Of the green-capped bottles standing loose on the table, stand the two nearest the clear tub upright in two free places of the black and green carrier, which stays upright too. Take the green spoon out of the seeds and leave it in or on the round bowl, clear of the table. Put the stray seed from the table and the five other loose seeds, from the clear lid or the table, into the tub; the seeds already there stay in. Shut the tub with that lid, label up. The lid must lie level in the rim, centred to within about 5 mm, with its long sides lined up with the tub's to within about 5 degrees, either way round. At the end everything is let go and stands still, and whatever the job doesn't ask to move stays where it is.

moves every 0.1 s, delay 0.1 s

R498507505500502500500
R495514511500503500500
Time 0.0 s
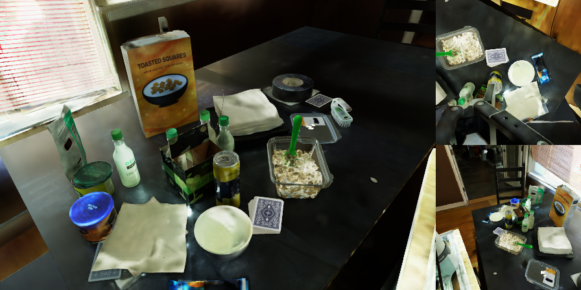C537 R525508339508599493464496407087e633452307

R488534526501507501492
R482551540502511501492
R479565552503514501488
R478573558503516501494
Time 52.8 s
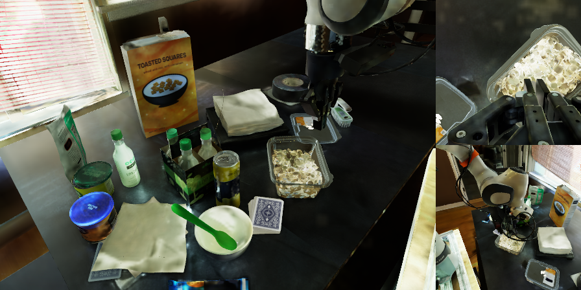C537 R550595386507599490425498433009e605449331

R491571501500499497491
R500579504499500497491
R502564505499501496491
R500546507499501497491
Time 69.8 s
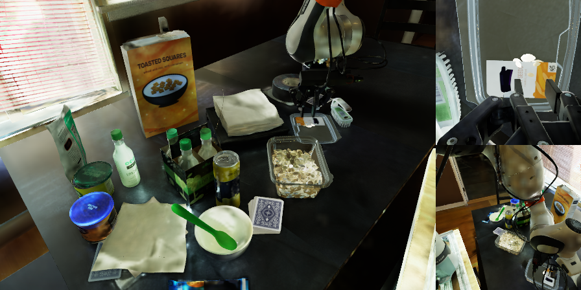C537 R566627452500600499400500505031e585476376

R500498500
R500498499
R500498498
R500498498
R500498498
R500498498
R501498498
R501498498
R501503497500503500500
R500507497500506500500
R500510497500507500500
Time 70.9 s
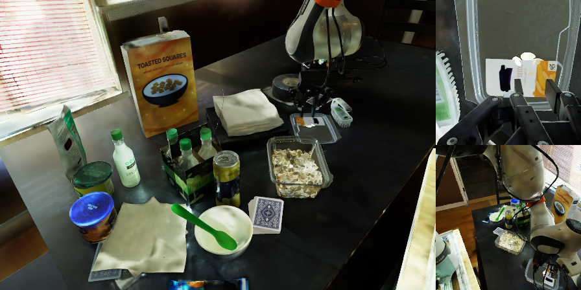C537 R566627452500600499400500506031e585476376

R501512497500506499500
R500514498500504499500
R500513499501503499500
R499513501501503499500
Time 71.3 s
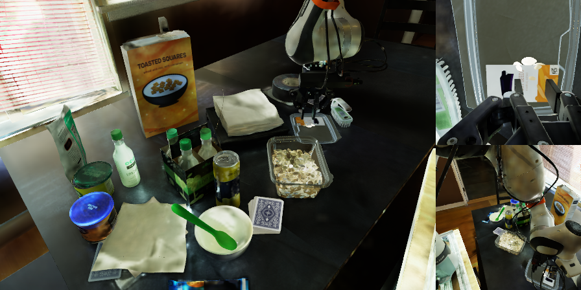C537 R566629451500600498400500509031e584477377

R499512503501503499500
R499511504502503499500
R498510505502503500500
R498509505502503500500
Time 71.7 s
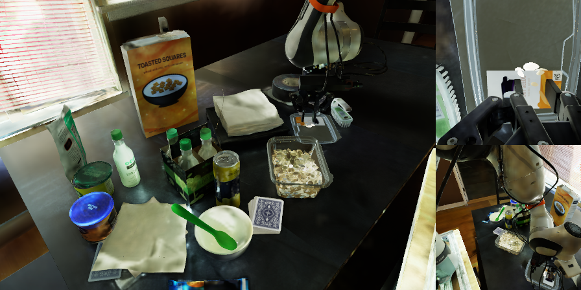C537 R566631450500600498400500509031e584478377

R498509505502503500500
R499508506502502500500
R499507506
R499506506
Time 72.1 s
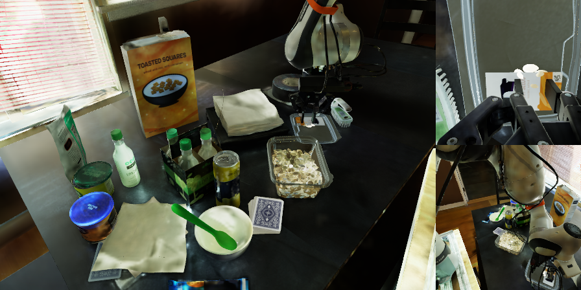C537 R566631450500600498400500509031e584478377

R499506506
R499506506
R499506505
R499505503
